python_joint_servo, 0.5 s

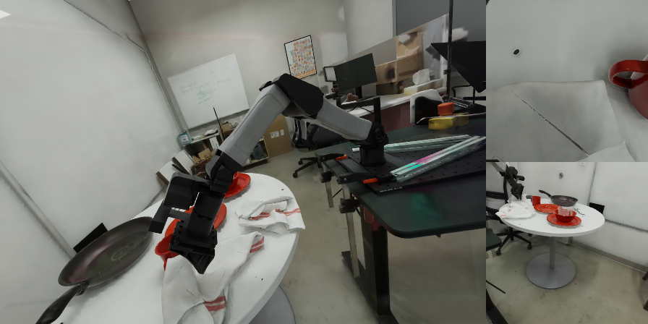R joints 29 144 112 -18 7 8, 530 274 61, 62 20 -76, 32 -95 0, 30. Camera 280 567 391, 22 -93 -30, -94 -12 -30
arm.servo_j([0.500, 2.509, 1.950, -0.311, 0.117, 0.135])
arm.gripper.move(0.030)

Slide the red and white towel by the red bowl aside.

arm.servo_j([0.503, 2.512, 1.956, -0.316, 0.117, 0.136])
